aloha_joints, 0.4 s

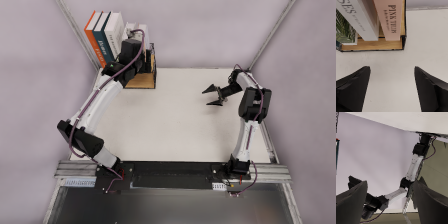R joints -6 135 110 -92 -57 43, 383 -191 130, -14 85 -50, -92 -30 -26, 69. L joints -25 93 103 -38 -22 -9, 433 169 329, 88 1 -47, -2 -100 -4, 69. Camera -122 16 845, 50 2 -87, 2 -100 -1
[-0.444, 1.624, 1.797, -0.670, -0.392, -0.160, 0.79, -0.112, 2.348, 1.928, -1.599, -0.988, 0.759, 0.79]

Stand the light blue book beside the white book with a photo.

[-0.466, 1.574, 1.786, -0.685, -0.424, -0.174, 0.80, -0.112, 2.348, 1.928, -1.599, -0.988, 0.759, 0.80]
